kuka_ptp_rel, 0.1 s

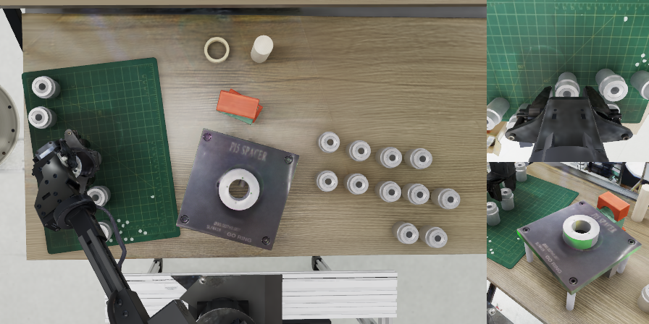R joints 37 19 12 1 58 119, 276 211 52, 1 0 -100, -99 -12 -1, 39. Camera 311 2 866, -5 -5 -100, -1 -100 5

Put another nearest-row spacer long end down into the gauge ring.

PTP_REL {A1 -0.05, A2 -0.22, A3 -0.47, A4 -0.01, A5 0.36, A6 -0.05}
GRIP(44.9)
